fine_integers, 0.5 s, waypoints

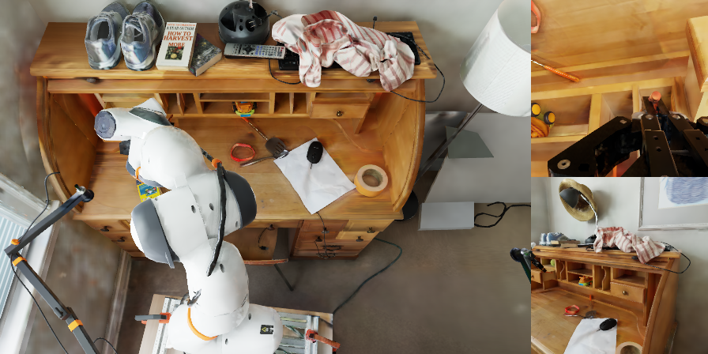R 622 323 256, 60 -8 -79, 12 99 -1, 6. Camera -31 -91 1218, 45 5 -89, 11 -99 0
62215,32345,25571,1426,24860,-654,628

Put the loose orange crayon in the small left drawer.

64084,42417,28389,-2187,25010,675,0
